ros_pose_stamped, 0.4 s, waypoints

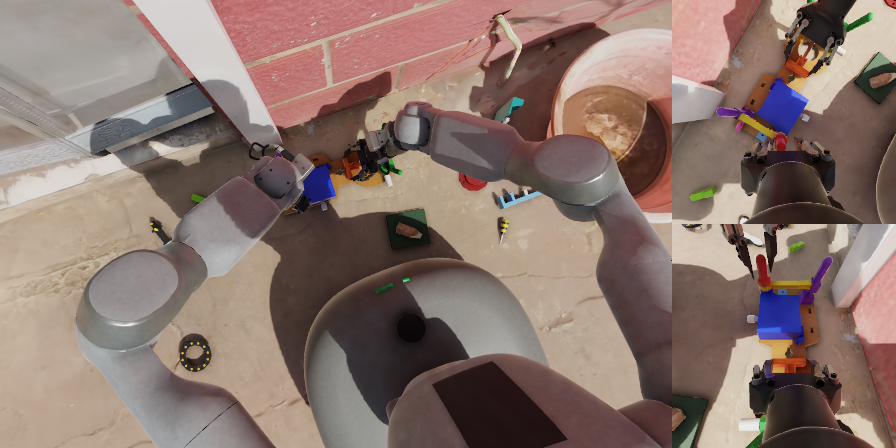R 506 3 29, 1 50 -86, 100 -1 0, 60. L 456 156 105, 0 -4 -100, -85 -53 2, 35. Camera 312 99 1142, 5 -2 -100, -32 -95 0
right_pose: {position: {x: 0.5060, y: 0.0025, z: 0.0291}, orientation: {x: -0.687, y: -0.678, z: -0.187, w: 0.182}}
right_gripper: {position: 0.0600}
left_pose: {position: {x: 0.4560, y: 0.1562, z: 0.1046}, orientation: {x: 0.874, y: -0.485, z: 0.009, w: 0.018}}
left_gripper: {position: 0.0354}

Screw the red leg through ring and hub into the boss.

right_pose: {position: {x: 0.5060, y: 0.0027, z: 0.0291}, orientation: {x: -0.688, y: -0.678, z: -0.186, w: 0.179}}
right_gripper: {position: 0.0188}
left_pose: {position: {x: 0.4574, y: 0.1713, z: 0.1059}, orientation: {x: 0.909, y: -0.417, z: 0.000, w: 0.000}}
left_gripper: {position: 0.0000}
